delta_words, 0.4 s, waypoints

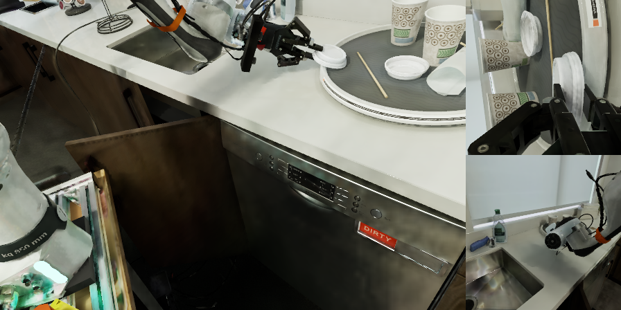R 150 390 779, 89 37 -26, -36 93 10, 22. Camera 1207, -12 67 73, 98 17 0

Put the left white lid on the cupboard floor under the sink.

R left 39 up 42 near 7 tipnear 2 ccw 2 tipleft 4 close 22
